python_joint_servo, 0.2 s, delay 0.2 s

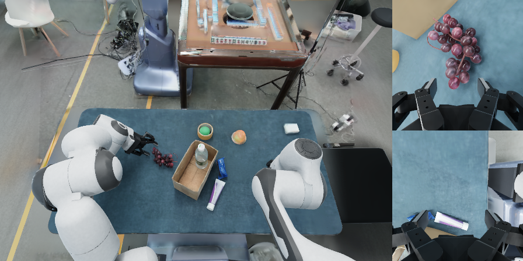R joints 1 -40 -1 -154 0 113 46, 326 -246 303, -2 1 -100, -100 1 2, 85. L joints 25 35 -10 -112 -41 125 146, 560 284 48, -1 -65 -76, -60 61 -51, 62. Camera 71 35 1136, 50 1 -87, 7 -100 3
right.servo_j([0.016, -0.704, -0.015, -2.696, 0.004, 1.974, 0.800])
right.gripper.move(0.085)
left.servo_j([0.435, 0.606, -0.168, -1.963, -0.721, 2.184, 2.545])
left.gripper.move(0.062)

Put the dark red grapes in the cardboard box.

left.servo_j([0.428, 0.584, -0.191, -2.031, -0.746, 2.259, 2.589])
